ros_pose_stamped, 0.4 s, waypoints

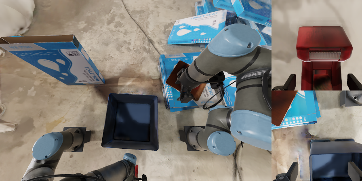R 252 -220 497, -7 0 -100, -99 7 7, 87. L -258 58 55, 2 28 -96, -100 6 0, 88. Camera 95 -2 968, 33 -1 -94, -1 -100 0
right_pose: {position: {x: 0.2523, y: -0.2201, z: 0.4972}, orientation: {x: 0.680, y: -0.732, z: -0.024, w: 0.026}}
right_gripper: {position: 0.0871}
left_pose: {position: {x: -0.2582, y: 0.0578, z: 0.0545}, orientation: {x: -0.677, y: 0.722, z: 0.096, w: 0.102}}
left_gripper: {position: 0.0876}

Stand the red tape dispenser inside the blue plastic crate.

right_pose: {position: {x: 0.2523, y: -0.2202, z: 0.4972}, orientation: {x: 0.681, y: -0.732, z: -0.023, w: 0.026}}
right_gripper: {position: 0.0876}
left_pose: {position: {x: -0.2582, y: 0.0561, z: 0.0570}, orientation: {x: -0.677, y: 0.722, z: 0.096, w: 0.103}}
